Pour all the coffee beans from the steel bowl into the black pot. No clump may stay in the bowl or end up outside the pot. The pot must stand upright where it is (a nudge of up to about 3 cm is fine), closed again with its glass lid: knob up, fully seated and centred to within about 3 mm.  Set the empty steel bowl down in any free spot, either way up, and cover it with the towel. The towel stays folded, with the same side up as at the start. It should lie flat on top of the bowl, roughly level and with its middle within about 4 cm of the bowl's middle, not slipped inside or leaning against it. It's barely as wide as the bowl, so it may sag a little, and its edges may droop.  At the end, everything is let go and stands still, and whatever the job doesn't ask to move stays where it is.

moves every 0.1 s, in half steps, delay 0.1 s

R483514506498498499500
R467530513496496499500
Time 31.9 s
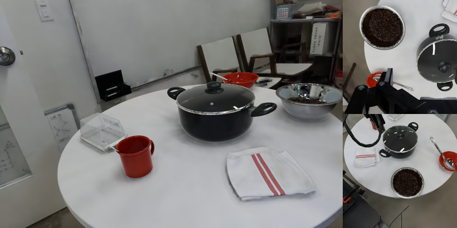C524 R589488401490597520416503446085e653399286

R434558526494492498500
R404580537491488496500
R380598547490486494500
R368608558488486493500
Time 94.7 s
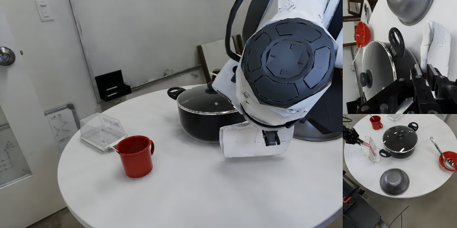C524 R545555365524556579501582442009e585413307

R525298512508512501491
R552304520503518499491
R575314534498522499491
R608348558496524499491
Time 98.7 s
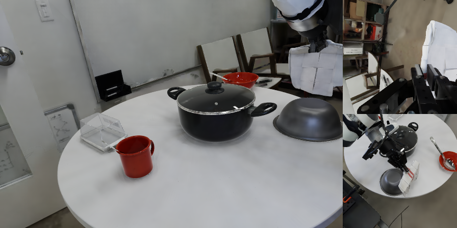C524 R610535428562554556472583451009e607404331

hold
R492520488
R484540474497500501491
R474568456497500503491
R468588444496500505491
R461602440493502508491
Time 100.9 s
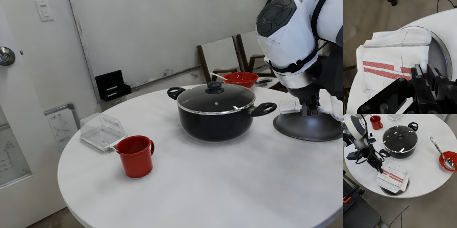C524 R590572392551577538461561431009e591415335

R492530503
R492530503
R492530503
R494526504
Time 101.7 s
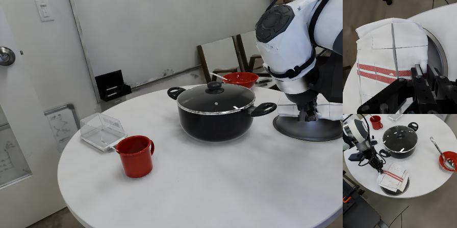C524 R589576393550578536459559430009e588418337

R500494500
R501494498
R501494498
R501494498
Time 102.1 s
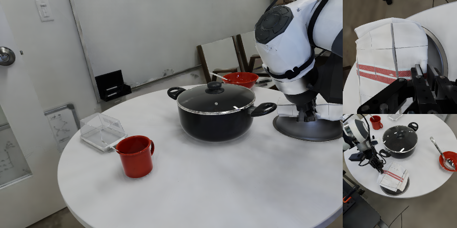C524 R589577393550578537459559430009e588418337

R501494498
R501494498
R501494498
R501494498
R501494498
R503494499
R503496497
R503496497
R505496498
R505498498
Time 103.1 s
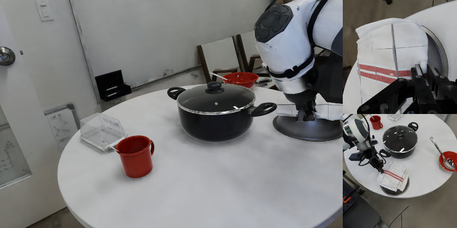C524 R589576393550578537459559431009e588418337

R505498498
hold
hold
hold
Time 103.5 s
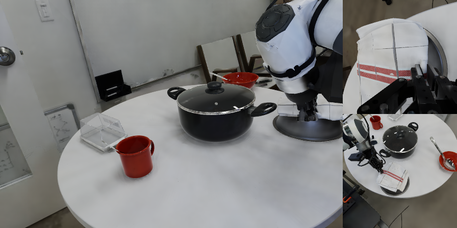C524 R589576393550579536458559430009e588418337

hold
hold
R497494501500498500540
R494490498500498500540
R489480496500498500540
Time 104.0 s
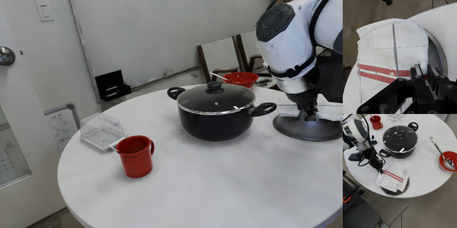C524 R589576393550579536458559431015e588417337

R486470492501498498540
R482452486499498497540
R478440480496500499540
R475422475490500503539
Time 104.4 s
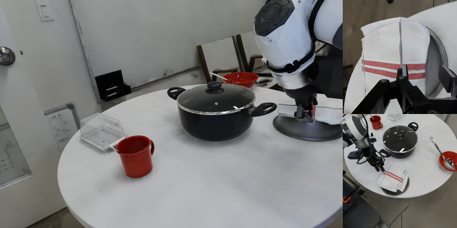C524 R588572392550578538458559431050e591415335

R476408473485500505530
R479392472479500509522
R481380473473500513513
R488394476473498513500
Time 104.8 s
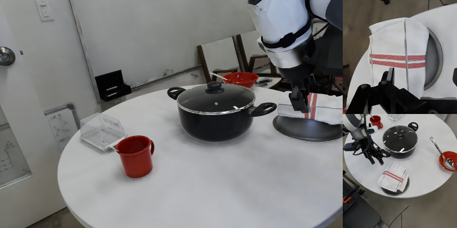C524 R583560390547582533456554428083e600407330

R493410480476498512500
R500444485484498509500
R501472487490498505500
R500492489494498500500
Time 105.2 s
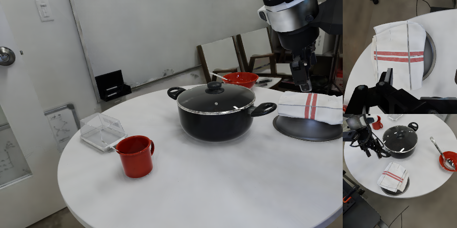C524 R582547388542587525454545424085e614400324

R499500491494500498500
R498502495
hold
R497500503
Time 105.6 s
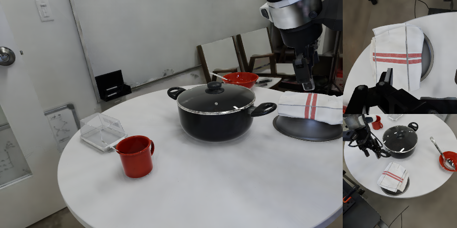C524 R582547387542588524454544423085e615399323

R496500505
R495498507
R495498507
R496500505
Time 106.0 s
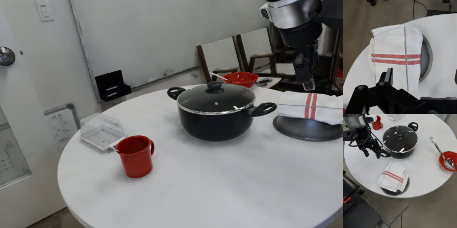C524 R582547386542588523454543422085e615400323

R499502504
R499504502
R499504502
R499504502
R499504502
hold
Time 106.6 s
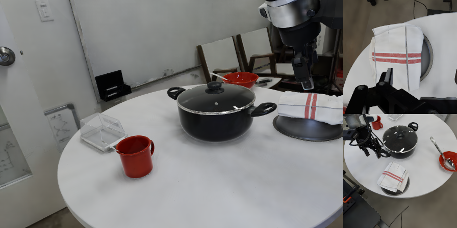C524 R582546387542588523454543422085e615400324

hold
hold
hold
hold
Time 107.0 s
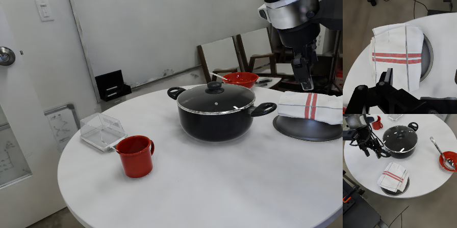C524 R582547387543587523454543422085e615400324

hold
hold
hold
hold
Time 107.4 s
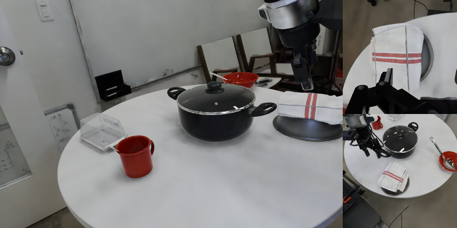C524 R582547387543587523454543422085e615400324

hold
hold
hold
hold
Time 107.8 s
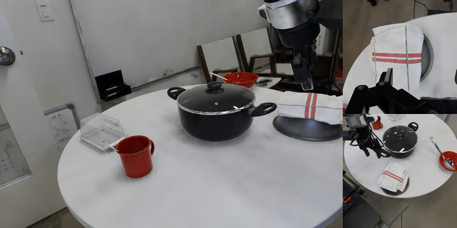C524 R582547387543587523454543422085e615400324

hold
hold
hold
hold
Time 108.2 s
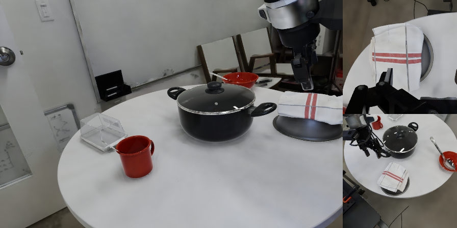C524 R582547387543587523454543422085e615400324

done
